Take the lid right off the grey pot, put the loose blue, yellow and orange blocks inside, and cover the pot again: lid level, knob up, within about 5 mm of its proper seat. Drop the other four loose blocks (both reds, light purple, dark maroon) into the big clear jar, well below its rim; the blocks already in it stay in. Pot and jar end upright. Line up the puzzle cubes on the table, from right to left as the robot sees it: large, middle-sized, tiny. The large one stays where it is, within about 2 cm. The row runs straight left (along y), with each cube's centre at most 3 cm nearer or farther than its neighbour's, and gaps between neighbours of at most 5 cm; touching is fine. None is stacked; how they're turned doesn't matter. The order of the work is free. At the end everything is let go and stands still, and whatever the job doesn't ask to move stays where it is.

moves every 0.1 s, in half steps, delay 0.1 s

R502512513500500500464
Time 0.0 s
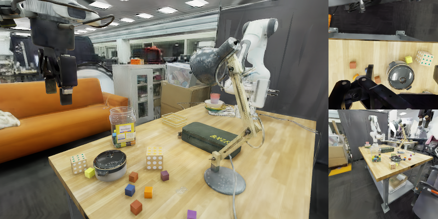C517 R437524344486599503424488564088e368428255

R506524525499500497464
R511546548499500496468
R513562566499500496477
R515584586498502495486
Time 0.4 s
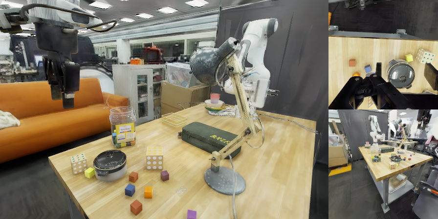C517 R438526347487599503424489563061e370427258

R516598599498504493500
R519608610496504492500
R521610615496504492500
R524612621496504494500
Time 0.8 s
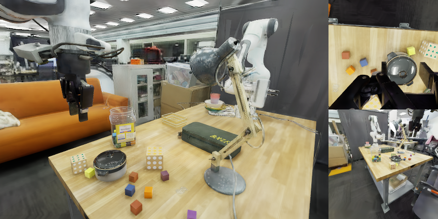C517 R440540359492600502423493563052e378425271

R527612622498504495500
R529610618498504495500
R528606614498504493500
R524596602498504493500
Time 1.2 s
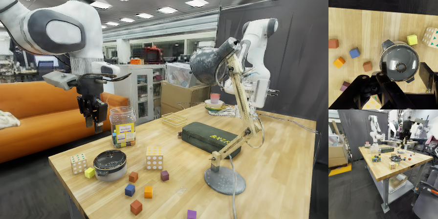C517 R443556375496600501423496563052e389426291

R522586590498504493500
R519572572499504496500
R520562558500502494500
R517540538
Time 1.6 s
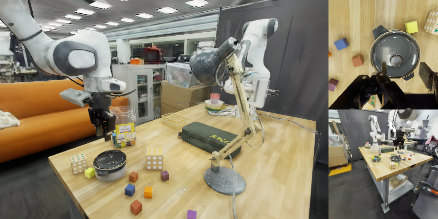C517 R445569386498600500423498564052e396432306

R513520524
R507504515
R505496510
R503494510
